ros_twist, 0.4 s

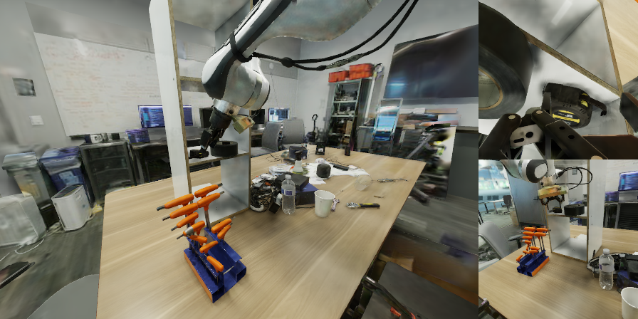R 732 113 362, 46 22 -86, -57 81 -9, 73. Camera 159 370 501, 78 -56 -28, -58 -81 -1

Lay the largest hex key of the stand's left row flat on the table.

twist: {linear: {x: -0.096, y: 0.035, z: 0.010}, angular: {x: 0.17, y: 0.39, z: -0.50}}
gripper: {position: 0.063}
